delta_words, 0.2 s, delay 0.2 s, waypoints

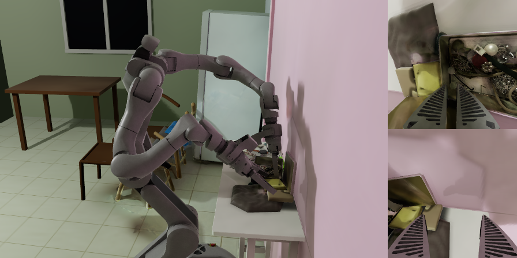R 290 679 1258, 77 63 4, 3 2 -100, 119. L 376 775 1496, 10 92 -39, 24 36 90, 20. Base. Camera 821, 0 34 94, 100 0 0

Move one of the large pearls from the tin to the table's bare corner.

R right 1 up 1 L down 18 near 2 tipaway 0 open 1 B500500500
